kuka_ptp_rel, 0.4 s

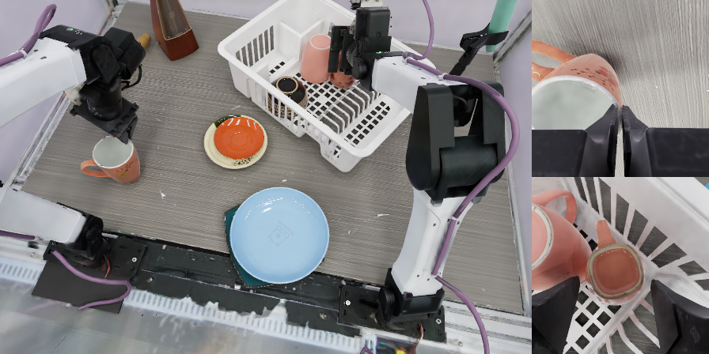R joints 17 120 86 0 8 3, 551 -156 93, 83 11 -55, 16 -99 3, 68. L joints -9 81 60 -69 -22 -84, 229 298 100, 6 37 -93, 97 -25 -4, 5. Camera -98 -68 715, 43 8 -90, 19 -98 1

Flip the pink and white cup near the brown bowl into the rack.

R: PTP_REL {A1 0.01, A2 -1.70, A3 3.49, A4 -8.58, A5 -0.21, A6 0.35}
R: GRIP(68.2)
L: PTP_REL {A1 -0.05, A2 -0.67, A3 5.33, A4 -7.04, A5 0.92, A6 0.05}
L: GRIP(0.0)
